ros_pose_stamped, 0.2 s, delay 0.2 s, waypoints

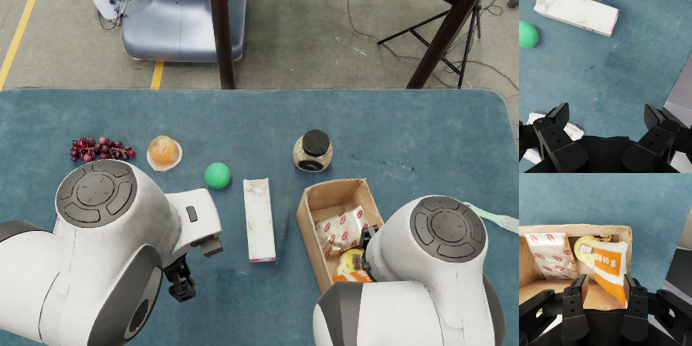R 350 -228 209, 2 -7 -100, -96 -28 0, 42. L 359 105 247, 2 -4 -100, -92 -39 0, 85. Camera 240 -28 888, 40 1 -92, 3 -100 0
right_pose: {position: {x: 0.3496, y: -0.2277, z: 0.2086}, orientation: {x: 0.800, y: -0.598, z: 0.028, w: 0.021}}
right_gripper: {position: 0.0424}
left_pose: {position: {x: 0.3592, y: 0.1046, z: 0.2473}, orientation: {x: 0.834, y: -0.551, z: 0.016, w: 0.011}}
left_gripper: {position: 0.0849}

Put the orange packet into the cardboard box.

right_pose: {position: {x: 0.3456, y: -0.2278, z: 0.2606}, orientation: {x: 0.801, y: -0.597, z: 0.027, w: 0.017}}
right_gripper: {position: 0.0849}
left_pose: {position: {x: 0.3592, y: 0.1046, z: 0.2477}, orientation: {x: 0.836, y: -0.549, z: 0.017, w: 0.011}}
